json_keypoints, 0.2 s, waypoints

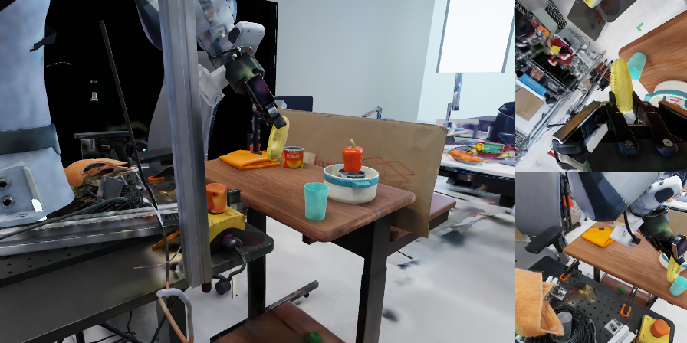R 422 -185 175, 12 -71 -69, 63 59 -50, 27. Camera 17 -674 268, 56 78 -28, 81 -58 0
{"arm": {"points": [407.8, -99.6, 257.9, 407.1, -198.9, 186.5, 437.1, -170.7, 162.8]}}

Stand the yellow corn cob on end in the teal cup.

{"arm": {"points": [435.2, -144.8, 266.7, 441.5, -235.9, 188.2, 459.3, -227.6, 182.7]}}
